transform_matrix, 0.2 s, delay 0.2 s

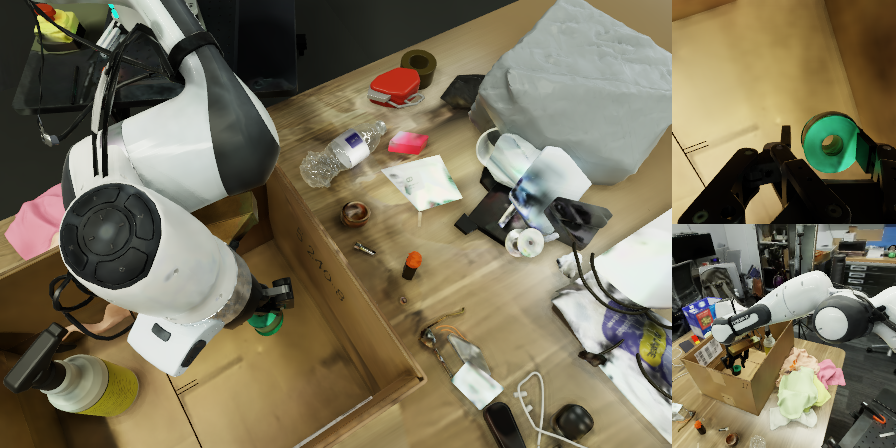R 704 250 146, -11 12 -99, -13 98 13, 50. Camera 876 348 739, -45 3 -89, 7 100 0
matrix: -0.985 -0.130 -0.111 0.704 -0.143 0.982 0.121 0.250 0.094 0.135 -0.986 0.146; gripper: 0.050

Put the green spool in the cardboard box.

matrix: -0.984 -0.140 -0.109 0.720 -0.154 0.979 0.132 0.255 0.088 0.147 -0.985 0.039; gripper: 0.010
